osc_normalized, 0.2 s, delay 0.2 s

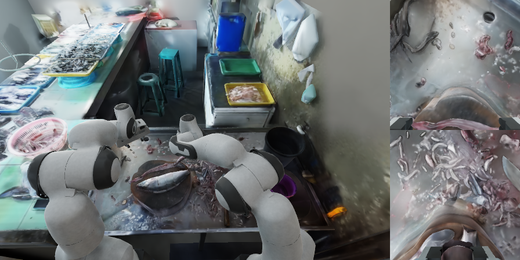R 545 43 248, -2 0 -100, -72 -69 2, 23. L 571 370 287, -1 0 -100, 63 -78 -1, 75. Camera -86 -12 1129, 68 2 -73, 4 -100 1

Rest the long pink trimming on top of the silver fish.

[-0.115, 0.113, -0.008, -0.003, 0.007, -0.062, 0.33, 0.000, 0.000, 0.000, 0.000, 0.000, 0.000, -0.95]
